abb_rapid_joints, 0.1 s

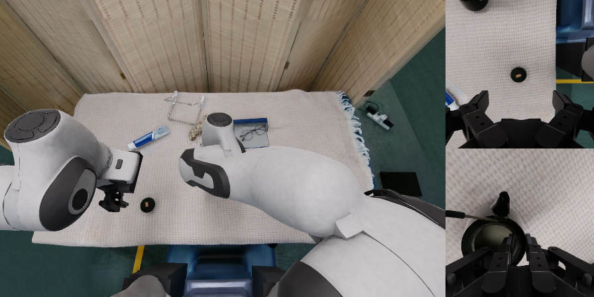R joints 14 19 16 -128 12 139 100, 427 47 80, -21 15 -97, -80 54 26, 16. L joints -1 -40 1 -154 1 112 46, 323 255 289, -5 1 -100, -100 2 5, 85. Camera 196 -23 861, 41 2 -91, 3 -100 -1
T_ROB_R: MoveAbsJ [14.1,18.8,16.5,-127.9,12.4,139.0,99.6], vmax, fine, tool0;
T_ROB_R: g_MoveTo 15.5;
T_ROB_L: MoveAbsJ [-0.7,-39.6,0.8,-153.8,1.1,111.7,45.8], vmax, fine, tool0;
T_ROB_L: g_MoveTo 84.9;

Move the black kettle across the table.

T_ROB_R: MoveAbsJ [15.1,21.7,16.6,-126.0,12.0,139.7,100.5], vmax, fine, tool0;
T_ROB_R: g_MoveTo 0.1;
